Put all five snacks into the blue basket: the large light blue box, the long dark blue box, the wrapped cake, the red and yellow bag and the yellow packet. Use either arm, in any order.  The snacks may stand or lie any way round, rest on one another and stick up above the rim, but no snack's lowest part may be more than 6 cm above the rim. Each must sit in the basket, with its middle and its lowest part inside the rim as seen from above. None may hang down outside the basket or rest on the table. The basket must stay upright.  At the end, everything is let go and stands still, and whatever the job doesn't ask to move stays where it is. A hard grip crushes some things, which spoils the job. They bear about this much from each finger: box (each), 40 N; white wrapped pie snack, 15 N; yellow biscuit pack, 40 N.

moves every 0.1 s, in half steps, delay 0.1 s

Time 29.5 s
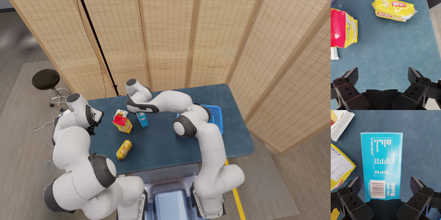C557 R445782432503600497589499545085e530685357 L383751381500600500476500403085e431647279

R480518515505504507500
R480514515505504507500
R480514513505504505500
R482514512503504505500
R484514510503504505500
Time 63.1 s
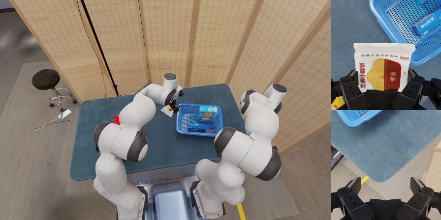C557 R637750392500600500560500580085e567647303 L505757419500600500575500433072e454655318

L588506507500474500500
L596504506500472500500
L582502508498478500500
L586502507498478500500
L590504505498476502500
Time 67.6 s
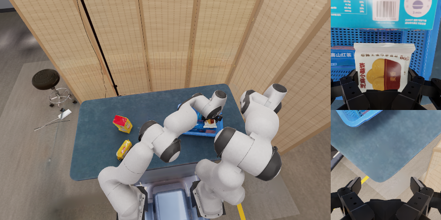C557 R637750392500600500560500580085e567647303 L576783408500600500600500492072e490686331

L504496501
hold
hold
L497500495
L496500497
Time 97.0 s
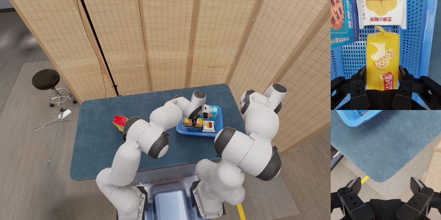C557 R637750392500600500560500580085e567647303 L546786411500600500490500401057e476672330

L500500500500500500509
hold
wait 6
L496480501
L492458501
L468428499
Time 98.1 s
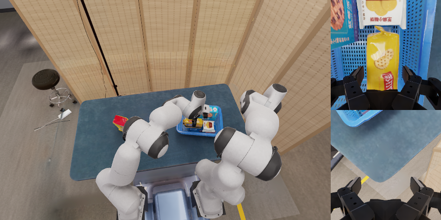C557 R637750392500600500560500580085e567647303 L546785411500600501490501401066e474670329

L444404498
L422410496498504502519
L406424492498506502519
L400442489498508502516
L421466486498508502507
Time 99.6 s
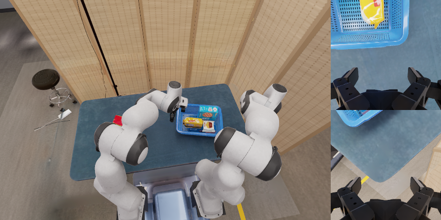C557 R637750392500600500560500580085e567647303 L506765411498600499485499401085e454654316

L413494499503510496500
L429494502503508494500
L427492501503508494500
L423492501503510494500
L415492502503510494500
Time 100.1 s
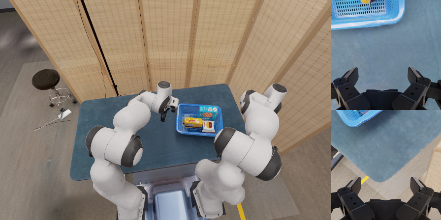C557 R637750392500600500560500580085e567647303 L491765411498600499481499402085e449652312

L431492502503508494500
L427492503503508494500
L425492503503510494500
L415492504503510496500
L433494504503508496500
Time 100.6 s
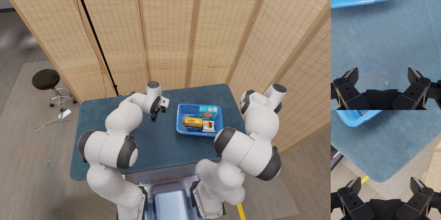C557 R637750392500600500560500580085e567647303 L477764410498600499478498403085e445650308

L427494503503508496500
L424492505505510497500
L412492505505510497500
L428492506505508497500
L424492505505508497500
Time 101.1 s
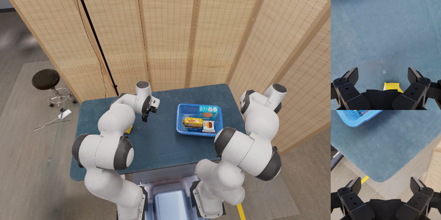C557 R637750392500600500560500580085e567647303 L462763410498600499475498403085e441649306

L420492504505510497500
L412492505505510497500
L428494508505508497500
L424492507505508497500
L420492506504510499500
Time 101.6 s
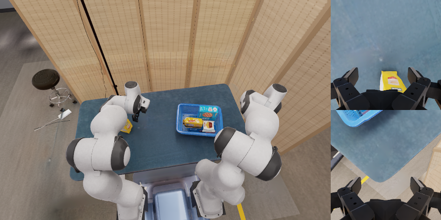C557 R637750392500600500560500580085e567647303 L447763410499600499472498404085e438648304

L412492507504510499500
L428494508502510498500
L424492507502510498500
L420492506502510498500
L410492507502510498500
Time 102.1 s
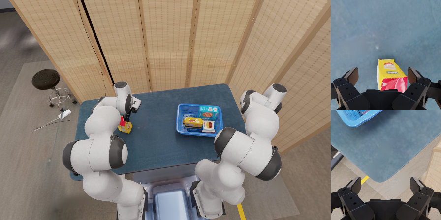C557 R637750392500600500560500580085e567647303 L432762410499600499469499405085e436648303

L426492507502508498500
L428494510502506498500
L438494511502506498500
L443496514504506499500
L447498516504506499500
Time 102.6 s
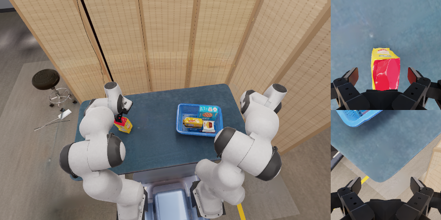C557 R637750392500600500560500580085e567647303 L419762409499600499467499406085e434648303

L455498518504506499500
L469498520502506498500
L475504521
L481510521
L480514523
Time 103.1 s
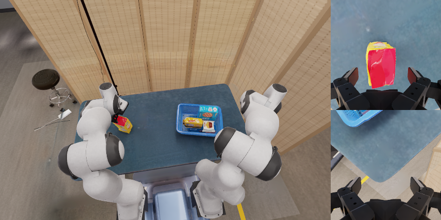C557 R637750392500600500560500580085e567647303 L414762408499600499466499406085e433648303

L478518523
L478520523
L478518523
L484514524
L489508523
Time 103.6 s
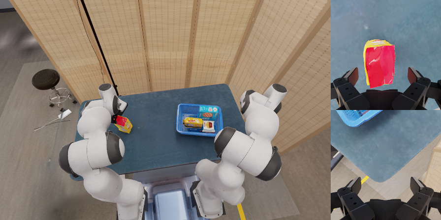C557 R637750392500600500560500580085e567647303 L411765408498600498465498406085e433649304

L491504523
L493502523
L493502523
L493502523
L495502521
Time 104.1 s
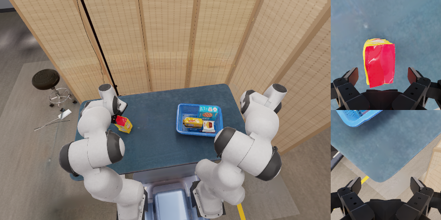C557 R637750392500600500560500580085e567647303 L411765409498600499465499406085e433649305

L497500518
L500500512
L503500507
L506500501
L504500499
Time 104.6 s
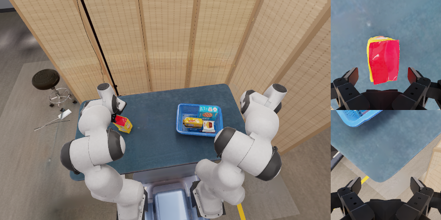C557 R637750392500600500560500580085e567647303 L410766411500600500464500407085e433649307

L503498496
L501498496
L501498496
L501498496
L501498496
L501498496
L501498496
L501498496
L501498496
L501498496
L501498496
L501498496
L501498496
L503516496
L503532496
L503554496
L500568500
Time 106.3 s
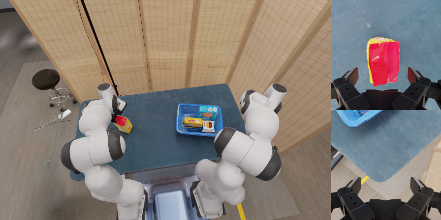C557 R637750392500600500560500580085e567647303 L410767410500600499464500407085e433650308

L499574504
L499564508
L499554510
L499546510
L499540510
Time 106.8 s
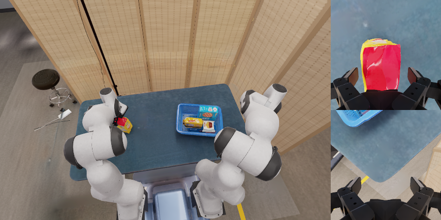C557 R637750392500600500560500580085e567647303 L410776410500600499466499406085e434651313

L501536508
L501534508
L501534508
L501534508
L501532508
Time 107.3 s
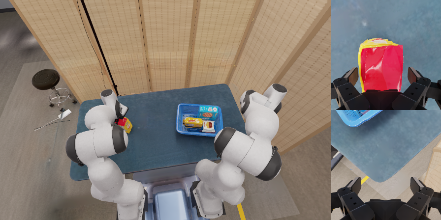C557 R637750392500600500560500580085e567647303 L410780410500600499466499406085e434652315

L501526508
L503520508
L503516508
L503514508
L501514506
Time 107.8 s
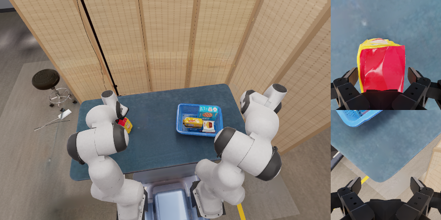C557 R637750392500600500560500580085e567647303 L410782411500600500465500406085e434653317

L498512502
L496506501
L496502499
hold
L502496500
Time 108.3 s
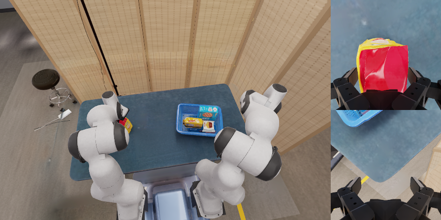C557 R637750392500600500560500580085e567647303 L410784411500600500464500407085e434653318

L502496500
L502496500
L502496500
L502496500
L502496500
L502496500
L500496500
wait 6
L500500498500498500460
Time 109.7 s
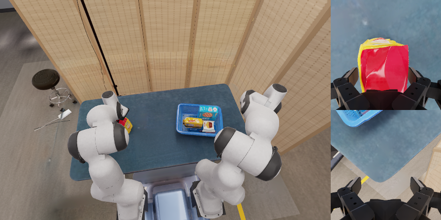C557 R637750392500600500560500580085e567647303 L410783411500600500464500407085e434653318

L500500498500498500460
L500500498500498500460
L500500498500500500460
L500500498500500500460
L501504496500500500460
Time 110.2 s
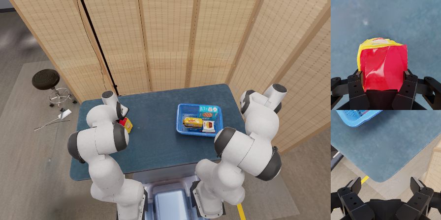C557 R637750392500600500560500580085e567647303 L410783411500600501464501407056e434653317

L501504496500500500460
L501504496500500500460
L501504496
L501504496
L501504496
L500504498
L502490498
L502476498
L516448500
L528420504
L559390513500496502490
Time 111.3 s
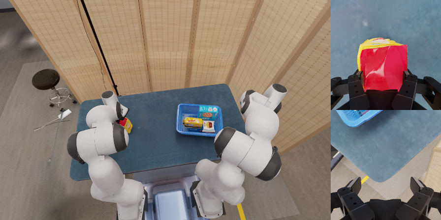C557 R637750392500600500560500580085e567647303 L411782411501600501464501407056e434652316

L582372518
L593380524499494504490
L591396526499494504490
L583416524499494506490
L549442521499496506490
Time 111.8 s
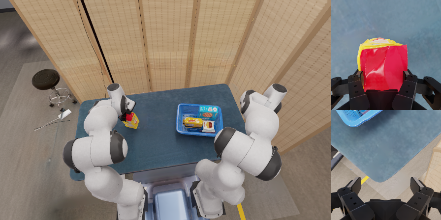C557 R637750392500600500560500580085e567647303 L428766412503600501467502406056e435649306

L547450523497496508490
L553452524497494508490
L567446528499494508490
L553452526499496508490
L559452527499496508490
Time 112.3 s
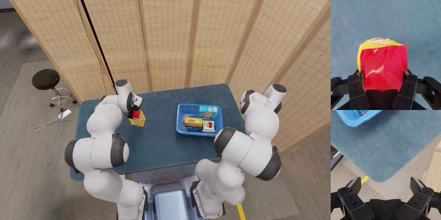C557 R637750392500600500560500580085e567647303 L441760414503600501470502405056e437649305

L561452527499494508490
L570450531499492508490
L552456528499494508490
L558458531499494508490
L562460533499494508490
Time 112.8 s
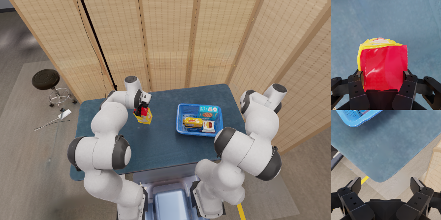C557 R637750392500600500560500580085e567647303 L455755416503600501473502404056e440649305

L573460537499494508490
L558466535499496508490
L563466538499496508490
L567466538499494508490
L577462540499492508490
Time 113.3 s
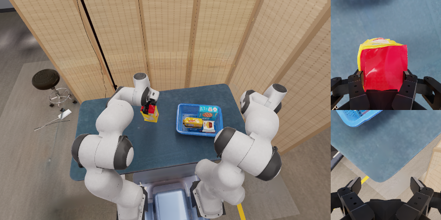C557 R637750392500600500560500580085e567647303 L467752417503600501475501403056e442649306

L561466537499494508490
L565466538499494508490
L569466539499494508490
L579462540499492508490
L561466537501494508490
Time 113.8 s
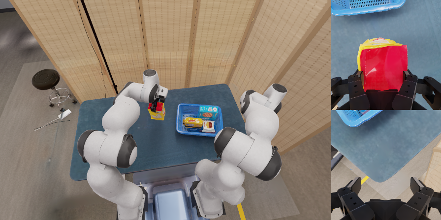C557 R637750392500600500560500580085e567647303 L480749420503600500478501402056e445650310

L567466538501494506490
L569466539501494508490
L579462540499492508490
L563466538499494508490
L569466539501494508490
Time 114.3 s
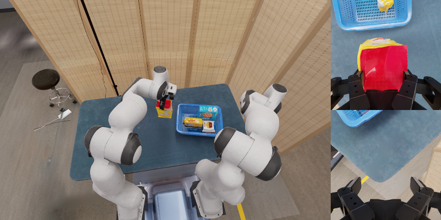C557 R637750392500600500560500580085e567647303 L494745422503600500481501402056e449652314

L571466541501494508490
L581464542501492508490
L563468540501494508490
L567468540501494508490
L571466541501494508490
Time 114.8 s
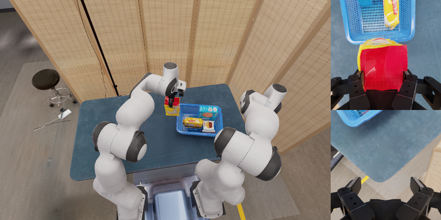C557 R637750392500600500560500580085e567647303 L508742424503600499484500401055e454655319

L581464542503492508490
L565468540503494508490
L569468541503494508490
L573466541503492508490
L581464542503492508490
